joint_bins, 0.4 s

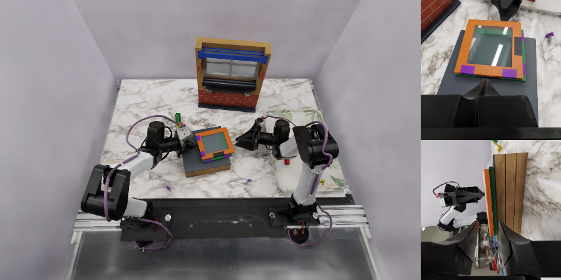R joints 7 114 36 62 -66 74, 316 -93 87, 27 96 -12, -3 -11 -99, 36. L joints -15 79 31 18 51 25, 288 107 104, 33 -88 -33, -94 -35 -1, 0. Camera -167 47 949, 50 -1 -87, -2 -100 0

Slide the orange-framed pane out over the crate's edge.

128 128 128 128 128 128 109 120 133 131 135 120 122 0
